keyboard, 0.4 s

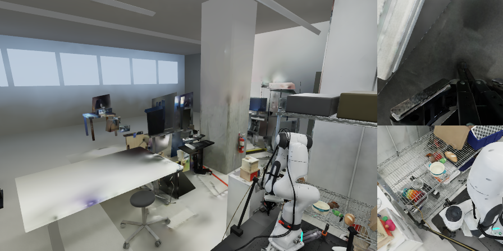R 656 1062 1354, -3 99 -10, -99 -2 15, 0. Camera 1085, 0 24 97, 100 0 0

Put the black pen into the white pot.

> r2 s1 z28
